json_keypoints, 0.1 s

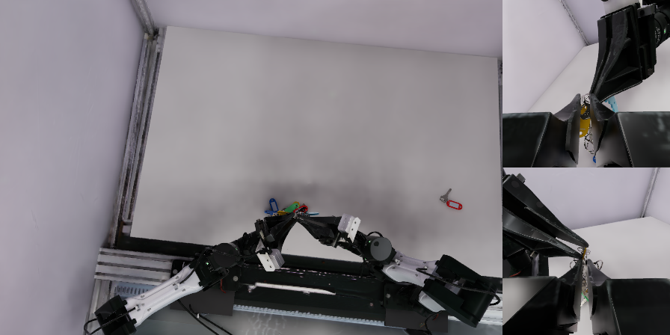R 169 58 196, 30 93 23, 95 -31 -2, 1. L 161 90 211, 49 -85 17, -70 -51 -50, 9. Camera 11 173 1369, 23 3 -97, 11 -99 0
{"right": {"points": [133.1, -53.5, 168.4, 159.3, 60.8, 195.8, 179.7, 54.2, 195.4]}, "left": {"points": [101.6, 192.1, 190.7, 150.6, 82.4, 204.1, 171.1, 97.2, 218.7]}}

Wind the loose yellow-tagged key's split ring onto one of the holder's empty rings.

{"right": {"points": [133.1, -53.5, 168.3, 160.0, 60.6, 195.7, 179.0, 54.4, 195.4]}, "left": {"points": [102.3, 192.3, 190.7, 150.5, 82.3, 204.8, 171.7, 97.6, 219.7]}}
